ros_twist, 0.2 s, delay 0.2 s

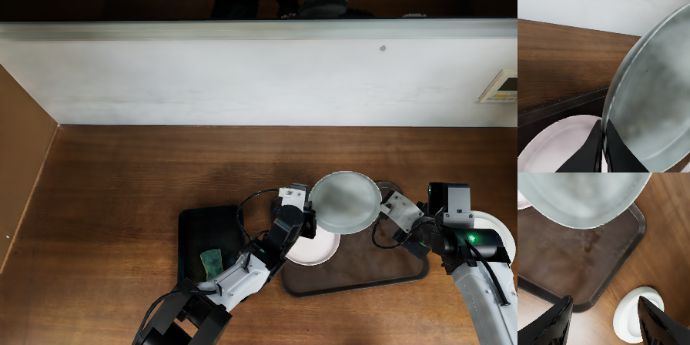R 341 -261 199, 46 -6 -89, 69 -60 40, 53. L 418 -45 130, 75 -48 -46, -33 -87 37, 4. Camera 75 59 933, 48 3 -88, 2 -100 -2

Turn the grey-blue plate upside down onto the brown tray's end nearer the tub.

right_twist: {linear: {x: 0.027, y: 0.119, z: 0.064}, angular: {x: 0.37, y: 0.16, z: 0.24}}
right_gripper: {position: 0.052}
left_twist: {linear: {x: -0.010, y: 0.062, z: 0.022}, angular: {x: 0.09, y: -0.41, z: -0.21}}
left_gripper: {position: 0.000}
